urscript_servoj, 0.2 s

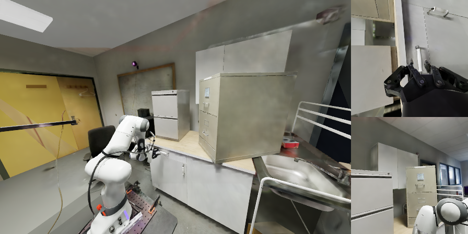R joints 16 45 20 -120 -124 104 67, 612 213 -58, 89 -36 -28, -26 9 -96, 45. Camera -172 -558 637, 81 54 -23, 54 -84 -4
servoj([0.2833, 0.7778, 0.3419, -2.0999, -2.1577, 1.8189, 1.1678])
rq_move(123)

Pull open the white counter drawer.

servoj([0.2516, 0.8626, 0.3154, -1.9737, -2.1899, 1.8867, 1.1405])
